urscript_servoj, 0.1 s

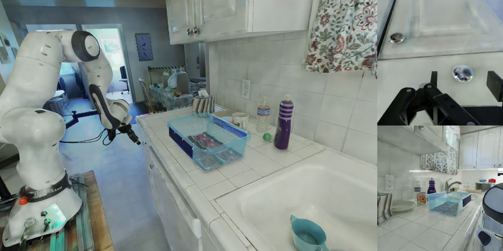R joints 42 34 3 -122 -84 159 132, 421 420 -98, 47 2 -88, 12 99 8, 67. Camera 156 -695 438, 47 79 -38, 84 -53 -7
servoj([0.7293, 0.5906, 0.0593, -2.1223, -1.4688, 2.7829, 2.3089])
rq_move(60)

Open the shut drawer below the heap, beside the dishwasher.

servoj([0.7297, 0.6807, 0.0476, -2.0337, -1.5406, 2.8064, 2.3696])
rq_move(58)
